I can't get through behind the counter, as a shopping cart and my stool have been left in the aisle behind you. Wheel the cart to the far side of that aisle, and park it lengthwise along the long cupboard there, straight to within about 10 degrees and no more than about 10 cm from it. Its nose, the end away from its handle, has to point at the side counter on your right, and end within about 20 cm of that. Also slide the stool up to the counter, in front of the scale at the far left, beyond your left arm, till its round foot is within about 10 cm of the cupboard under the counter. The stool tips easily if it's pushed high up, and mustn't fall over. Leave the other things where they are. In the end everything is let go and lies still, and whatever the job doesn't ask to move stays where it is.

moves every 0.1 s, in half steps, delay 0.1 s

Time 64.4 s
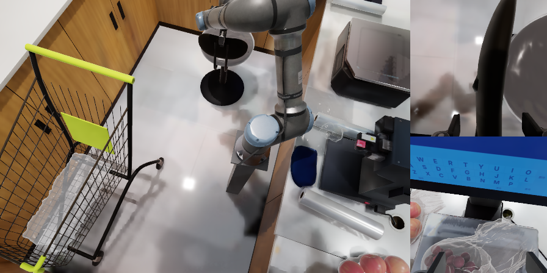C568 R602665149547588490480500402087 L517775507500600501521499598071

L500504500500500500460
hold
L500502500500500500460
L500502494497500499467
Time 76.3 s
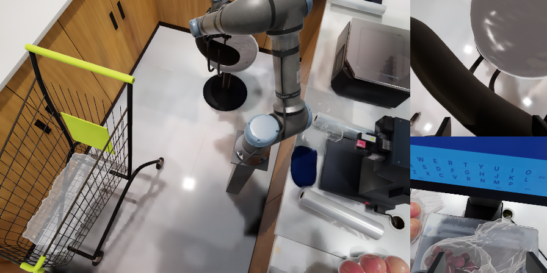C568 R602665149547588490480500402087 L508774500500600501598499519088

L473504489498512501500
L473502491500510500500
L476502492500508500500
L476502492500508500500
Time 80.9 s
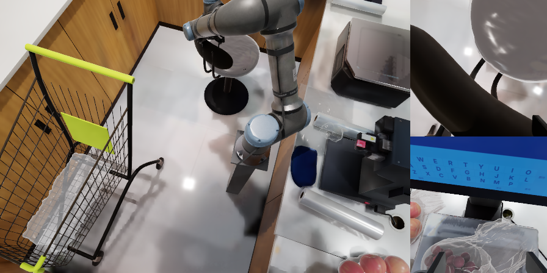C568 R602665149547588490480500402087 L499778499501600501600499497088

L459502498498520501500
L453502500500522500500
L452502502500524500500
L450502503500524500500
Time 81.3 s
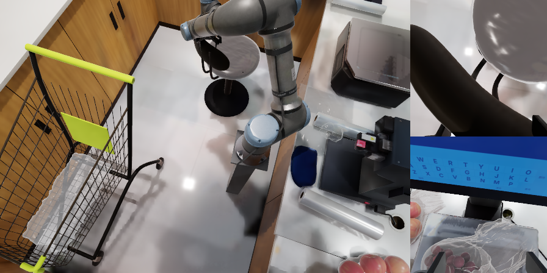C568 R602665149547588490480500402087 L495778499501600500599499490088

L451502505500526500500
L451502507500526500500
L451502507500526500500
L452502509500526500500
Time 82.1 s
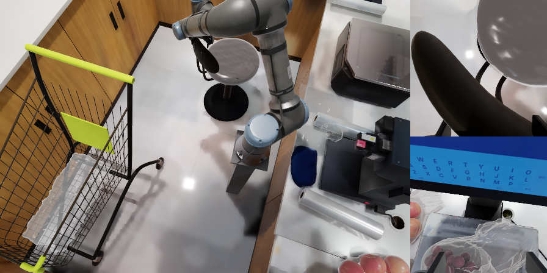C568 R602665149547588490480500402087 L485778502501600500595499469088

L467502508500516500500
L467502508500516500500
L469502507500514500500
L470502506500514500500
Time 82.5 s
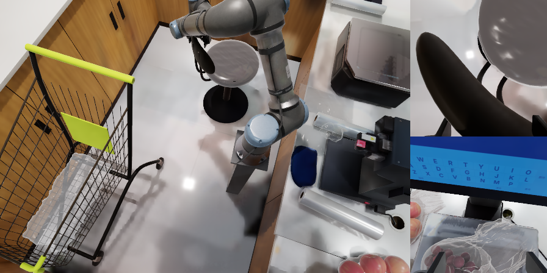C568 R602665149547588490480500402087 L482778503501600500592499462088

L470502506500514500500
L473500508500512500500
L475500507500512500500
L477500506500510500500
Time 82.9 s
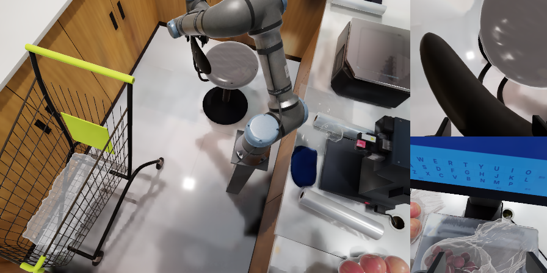C568 R602665149547588490480500402087 L479778504501600500590499456088

L479500506500510500500
L481502505500508500500
L482502504500508500500
L482502504500506500500
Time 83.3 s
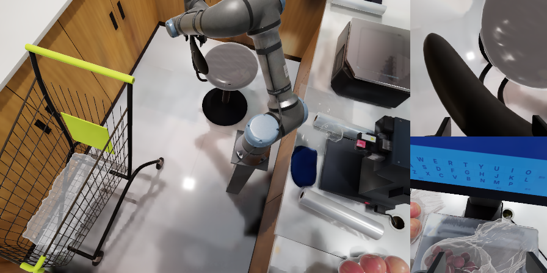C568 R602665149547588490480500402087 L477777505501600500588499453088

L484502504
L486502503500504500500
L486502503501504502500
L488502502501506502500
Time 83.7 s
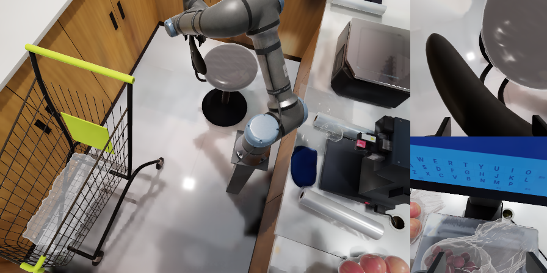C568 R602665149547588490480500402087 L476777506501600500587499450088

L487502500
L485502501
L485500501498504501500
L485500501498504501500
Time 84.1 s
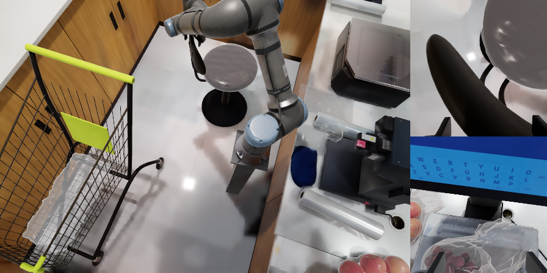C568 R602665149547588490480500402087 L475777506501600500586500448088

L486500503
L486500503500504500500
L486502503500504500500
L486502503
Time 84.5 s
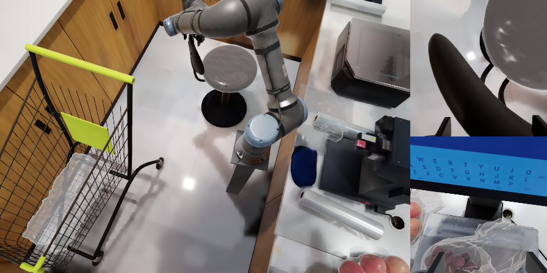C568 R602665149547588490480500402087 L474777507501600500585499447088

L489502500
L491502499
L493502498
L493502498
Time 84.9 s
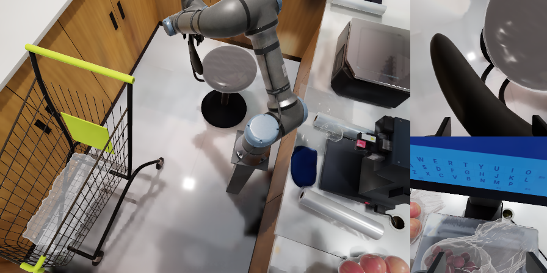C568 R602665149547588490480500402087 L473777507501600500584499446088

L500500500
hold
L502500499
L504498499
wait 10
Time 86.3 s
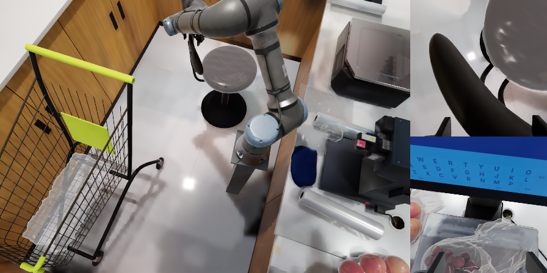C568 R602665149547588490480500402087 L474777507501600500584499446088

L498490501500492500500
L498480501500484500500
L498446501500484500500
L498414501500486500500
L483390495500494500500
L469378490500502500500
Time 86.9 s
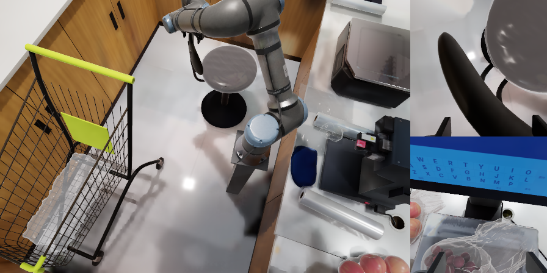C568 R602665149547588490480500402087 L474772507501600500587499451088

L459402487504502499500
L452430485507500495500
L452456485511496494500
L452472485512494491500
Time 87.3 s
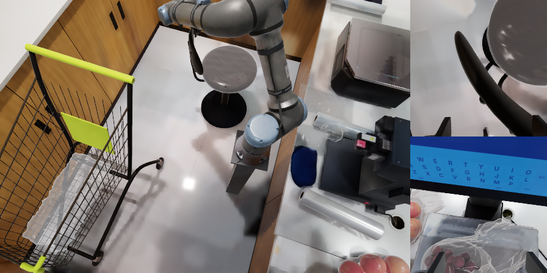C568 R602665149547588490480500402087 L470760506501600501587499451088

L452482485512492491500
L452488483514492491500
L462492488511492494500
L462494488511492494500
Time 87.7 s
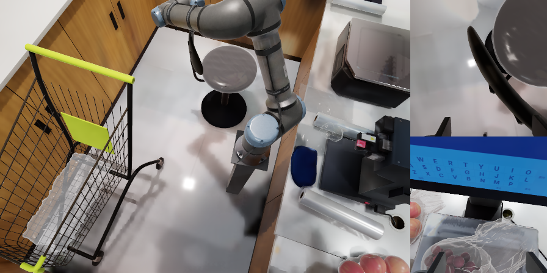C568 R602665149547588490480500402087 L464757504505600506589499453088

L462494488511492494500
L459494487512492493500
L457492486512492493500
L459492485512492493500
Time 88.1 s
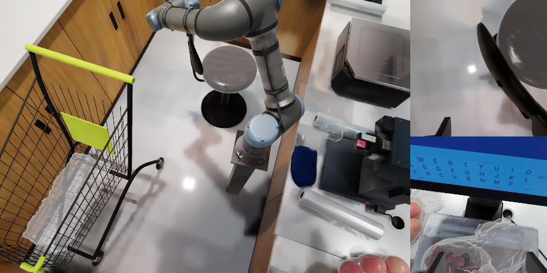C568 R602665149547588490480500402087 L460756503507599511590499456088

L459492487512492493500
L464494488511494494500
L466494489511494494500
L469496490509494495500
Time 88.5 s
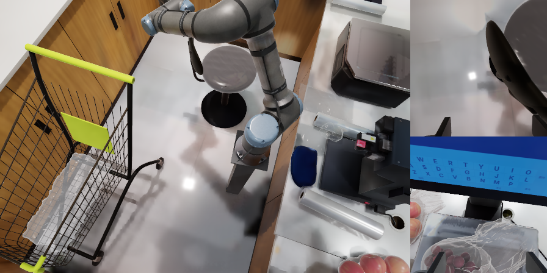C568 R602665149547588490480500402087 L455755501509598516591498459088

L471496489509494495500
L473496491509496495500
L476496492507496495500
L478496493507496495500
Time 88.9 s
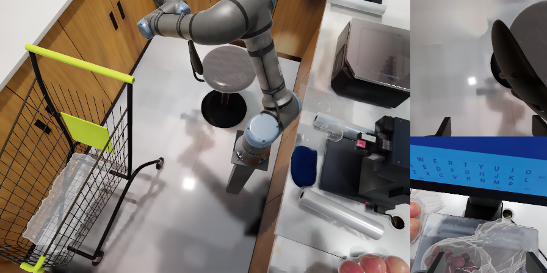C568 R602665149547588490480500402087 L452755500511597520592498461088

L481496494505496496500
L483498493505496496500
L485498495505498496500
L485498495
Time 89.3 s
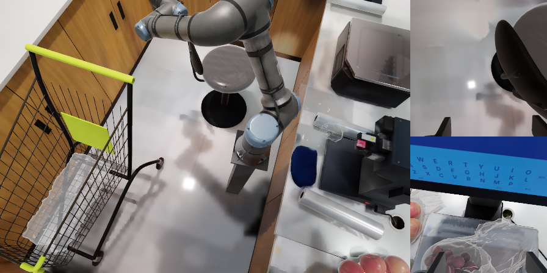C568 R602665149547588490480500402087 L449754499512597522593497463088

L487498494503498497500
L488498496
L488498496
L490498495504498499500
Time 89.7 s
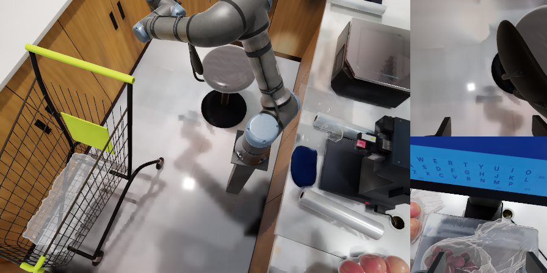C568 R602665149547588490480500402087 L448754499513596524593497463088

L489498498
L490500497
L490500497
L490500497502498499500
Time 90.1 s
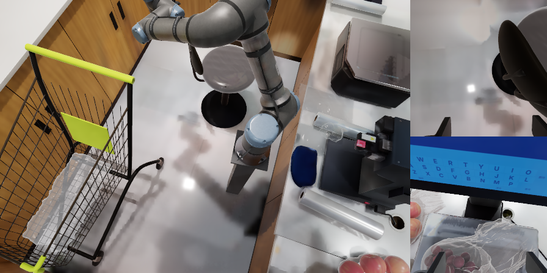C568 R602665149547588490480500402087 L447754499513596525593497464088

L490500497
L490498497503498497500
L490500497
L490500497
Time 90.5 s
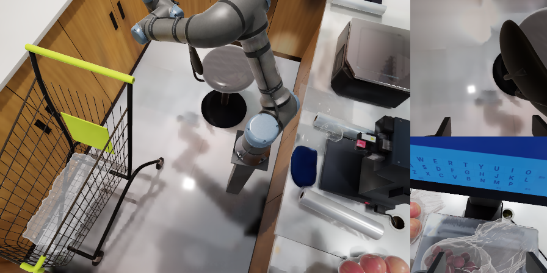C568 R602665149547588490480500402087 L446754498513596526593497464088

L492500496
L495500498
L495500498
hold
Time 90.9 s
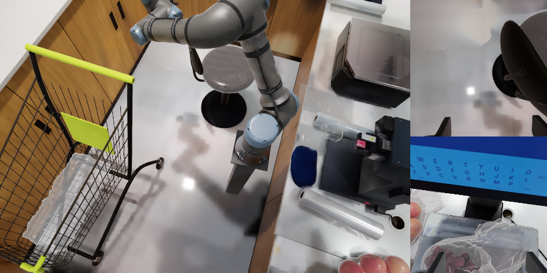C568 R602665149547588490480500402087 L445753498514595527593496465088

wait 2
L496510501
L494536506504500499500
L488576513505500496500
L479624518511502494500
L476676521514502491500
L475728520517504488500
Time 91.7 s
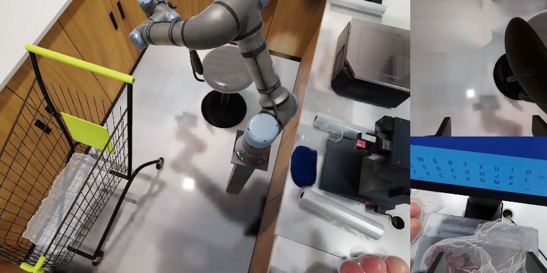C568 R602665149547588490480500402087 L443758499515595528593496464088

L482772515521506486500
L490722508515504488500
L502748499519504487500
L519776487521504486500
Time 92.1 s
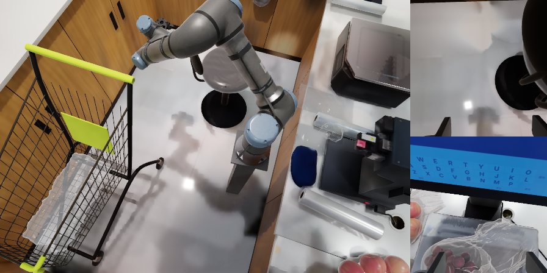C568 R602665149547588490480500402087 L440789501521591535592493462088

L518724485517504489500
L539758471521504488500
L562784454526504489500
L558730460522504490500
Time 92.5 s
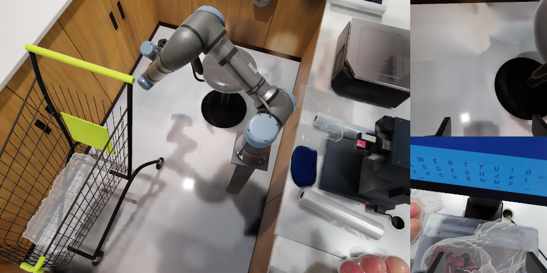C568 R602665149547588490480500402087 L442819500526587542591492460088

L583756442526504489500
L570686453518502491500
L600716436523502492500
L634736418526502491500
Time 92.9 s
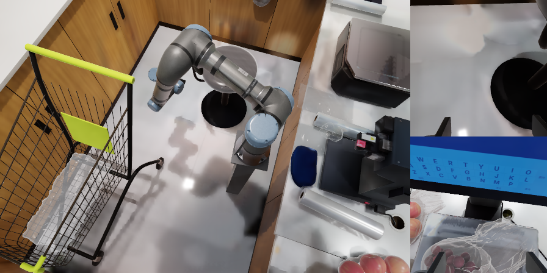C568 R602665149547588490480500402087 L450848494531581550590492458088

L615692431523502492500
L648704415524502491500
L677700402529502492500
L647656419523502494500
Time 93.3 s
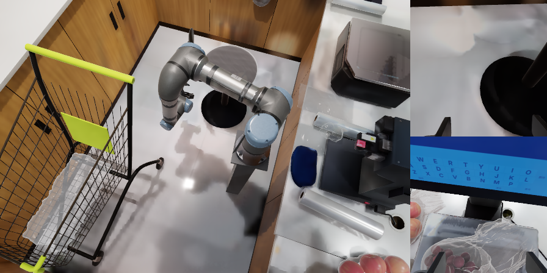C568 R602665149547588490480500402087 L465873485534574558590493456088

L675654407525502493500
L694640400525500493500
L658606420519500495500
L674598416522500496500
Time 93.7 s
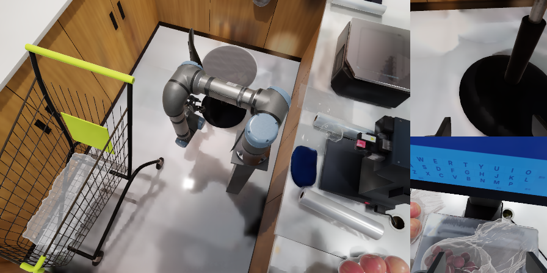C568 R602665149547588490480500402087 L482891475536568564589495455088

L682584415522500496500
L688574413522500496500
L682560420522498496500
L658544430518498498500
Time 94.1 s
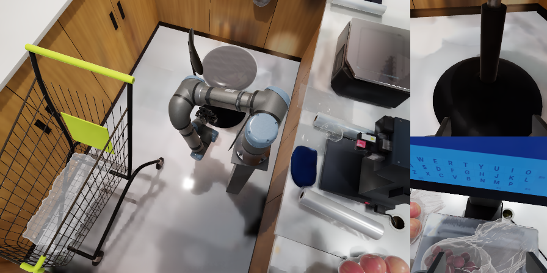C568 R602665149547588490480500402087 L506904464537560571589498455088

L620528448514498497500
L580516467508500499500
L546508481
L524504491
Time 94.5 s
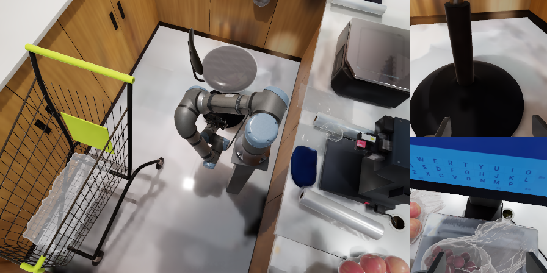C568 R602665149547588490480500402087 L521908457537555575590500455088

L513502495
L508500497
L506500498
L504500499
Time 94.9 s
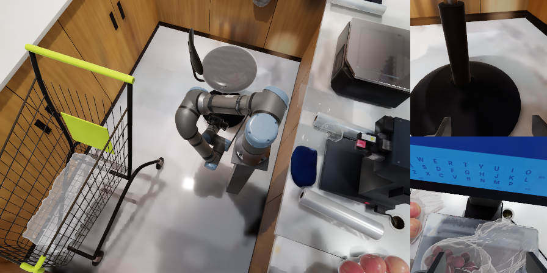C568 R602665149547588490480500402087 L523908456538554575589500455088

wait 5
L499506504
L496524518496500499500
L490548542492502501500
L485572571486502503500
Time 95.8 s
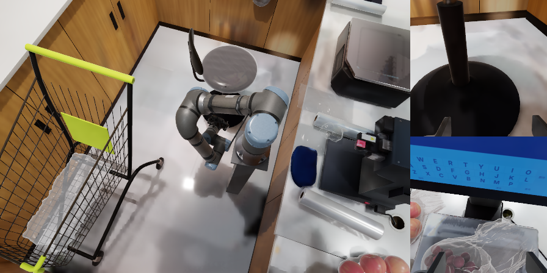C568 R602665149547588490480500402087 L524909457538555575589500455088

L483586606485500505500
L487590641484498508500
L495580674486496507500
L511558700490494508500
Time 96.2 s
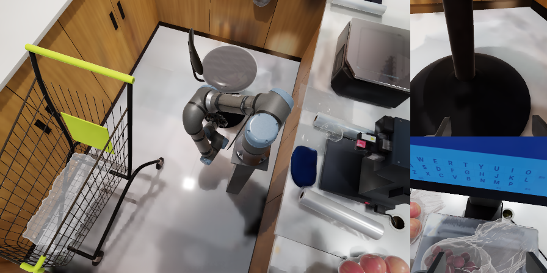C568 R602665149547588490480500402087 L522919468537560571589498455088

L529532717496490506500
L550506720501490502500
L564484707506488500500
L568472677508490497500
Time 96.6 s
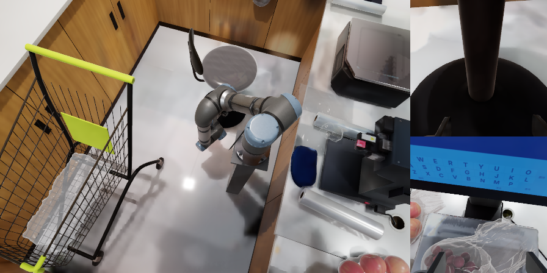C568 R602665149547588490480500402087 L524925489534563570590499457088

L561470633508492497500
L543476589506494498500
L527484552
L514492527
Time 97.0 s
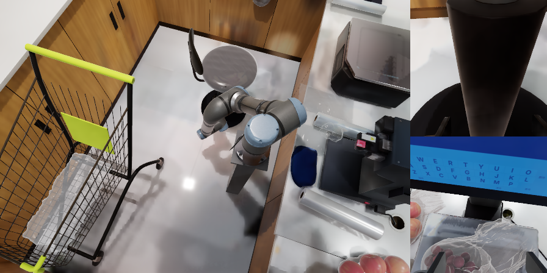C568 R602665149547588490480500402087 L532922510531561573592500461088

L505496513
L500498506
L499498503
hold
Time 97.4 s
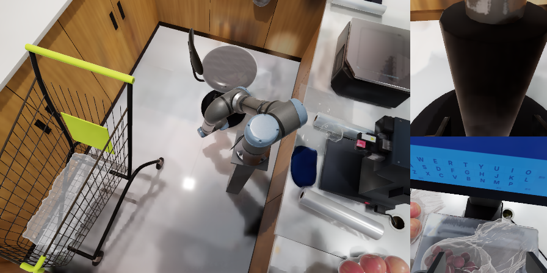C568 R602665149547588490480500402087 L533921512531560573592500461088

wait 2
L511504502
L523508505
L525510506
L525508504
L522506501
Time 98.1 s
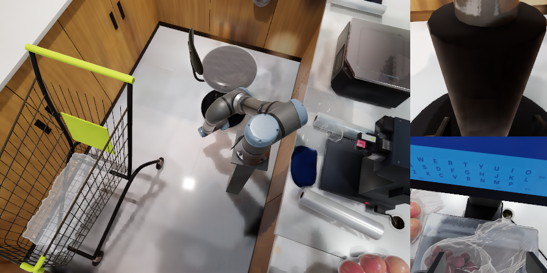C568 R602665149547588490480500402087 L535921513531560574592500462088

L520502497
L519500495
L523496494502502499500
L524492491
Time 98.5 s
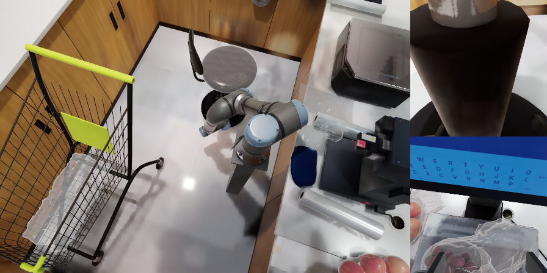C568 R602665149547588490480500402087 L537922513531560574592500462088

L535490490503502497500
L540488488
L546490486505502496500
L548490485505502496500
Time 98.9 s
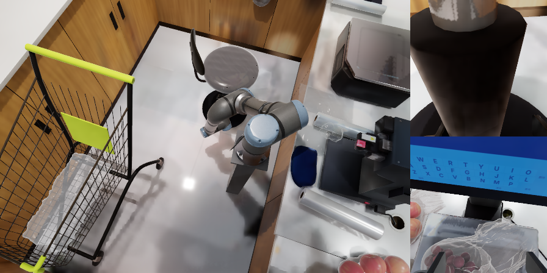C568 R602665149547588490480500402087 L540921512531559574592500462088

L550492484506502498500
L553496481506504498500
L555498480505504496500
L555500480505504496500
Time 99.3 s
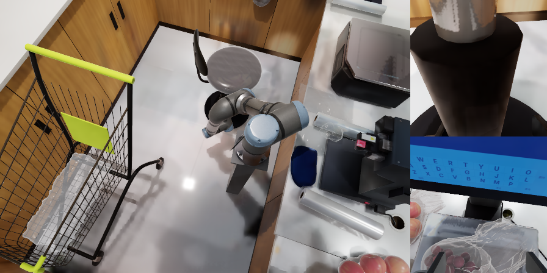C568 R602665149547588490480500402087 L545920510532557576592500461088

L556500478505502496500
L550500480505502496500
L550498480
L548498480503502497500
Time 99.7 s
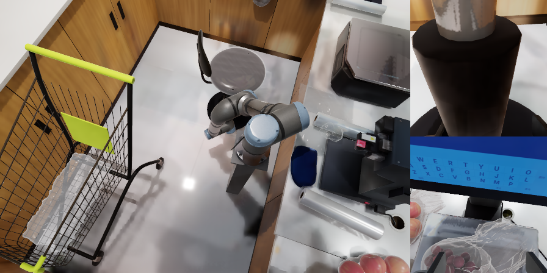C568 R602665149547588490480500402087 L550919508533555577592500460088

L549498478503502497500
L551498475503504497500
L553498475505504496500
L553498475505504496500
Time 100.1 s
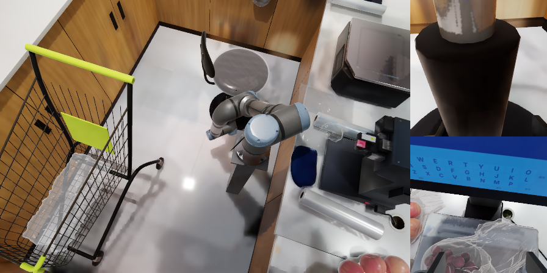C568 R602665149547588490480500402087 L555919507534553578592500460088

L555498476505502496500
L550500480
L548500480
L548500480504502499500
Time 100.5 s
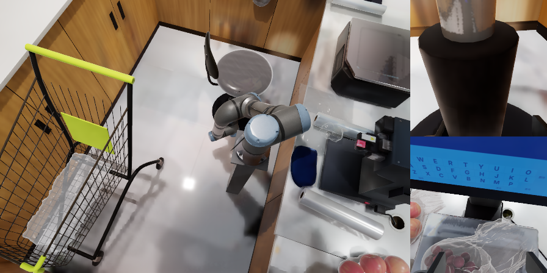C568 R602665149547588490480500402087 L561918504535551578591500460088

L550500480
L552498479504504499500
L552498479
L552498479503504497500
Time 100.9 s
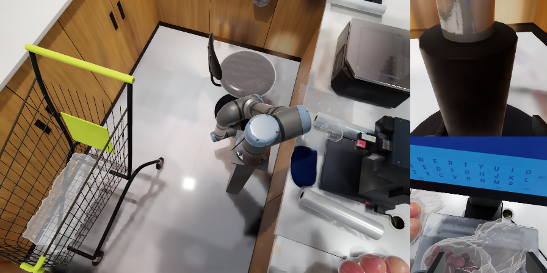C568 R602665149547588490480500402087 L565918503535550579591500459088

L551498477
L548498479
L548498479503502497500
L548498479
